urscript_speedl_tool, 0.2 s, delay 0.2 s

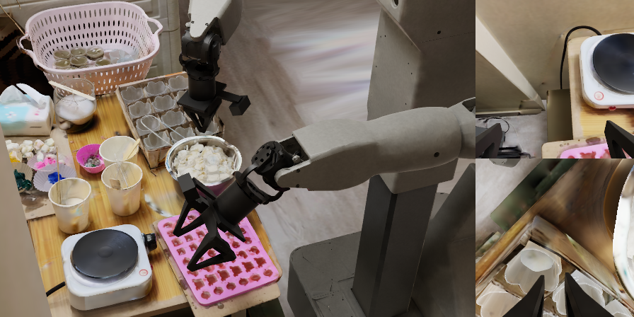R -75 1100 1308, 0 100 0, -45 0 -90, 17. L -86 1007 875, -72 62 -31, -29 14 95, 89. Base. Head -9 58. Camera 1173, 0 68 74, 100 0 0

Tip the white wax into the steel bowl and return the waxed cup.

speedl(in_tool([0.005, -0.005, 0.005, 0.00, 0.00, 0.00]), a=5) # right
rq_move(206) # right
speedl(in_tool([0.000, 0.000, 0.000, 0.00, 0.00, 0.00]), a=5) # left
rq_move(2) # left
set_base([0.000, 0.000, 0.00])
set_head([0.00, 0.00])
